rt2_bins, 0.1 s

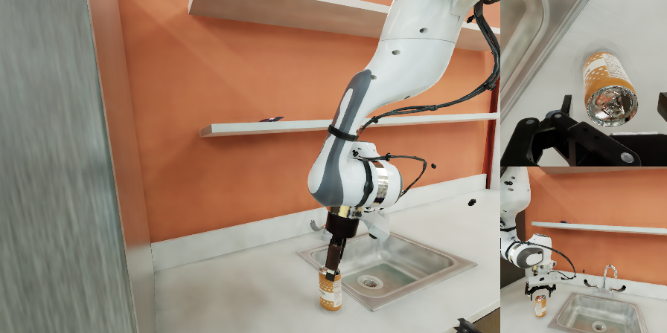R 435 24 217, 13 11 -98, -64 77 0, 87. Camera -46 429 591, 92 -36 -13, -37 -93 -6

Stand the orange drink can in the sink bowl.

0 128 128 126 128 128 128 0
